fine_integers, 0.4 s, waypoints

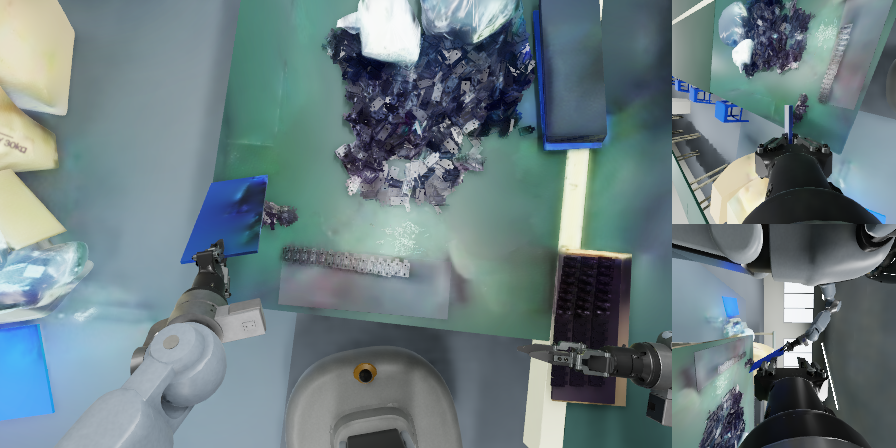R 313 -275 290, 27 96 0, 0 0 100, 45. L 575 211 243, 52 -1 -86, -86 1 -52, 8. Camera 526 9 1080, 6 -1 -100, -17 -99 0
31309,-27453,28950,2939,20759,20731,4533,57537,21085,24298,-19028,19302,-5350,788

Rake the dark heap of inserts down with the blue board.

31324,-27553,28897,2928,20762,20731,4558,57947,20509,26298,-19094,19307,-5307,69
